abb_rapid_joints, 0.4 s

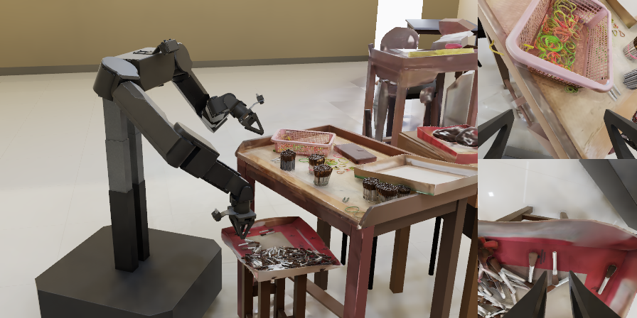R joints -64 27 113 -75 98 11 -51, 428 -162 -185, -1 -1 -100, -70 71 0, 23. L joints 17 -36 -43 136 22 80 -67, 368 224 65, 78 -3 -63, 27 -89 37, 99. Camera 998 -1725 695, -33 88 -34, 94 35 0
T_ROB_R: MoveAbsJ [-64.4,27.5,113.1,-75.0,98.3,11.1,-51.5], vmax, fine, tool0;
T_ROB_R: g_MoveTo 22.8;
T_ROB_L: MoveAbsJ [16.8,-36.2,-43.4,135.7,21.8,80.3,-67.3], vmax, fine, tool0;
T_ROB_L: g_MoveTo 99.0;

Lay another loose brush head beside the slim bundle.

T_ROB_R: MoveAbsJ [-64.0,27.1,113.0,-73.9,98.3,10.5,-51.0], vmax, fine, tool0;
T_ROB_R: g_MoveTo 22.9;
T_ROB_L: g_MoveTo 98.9;
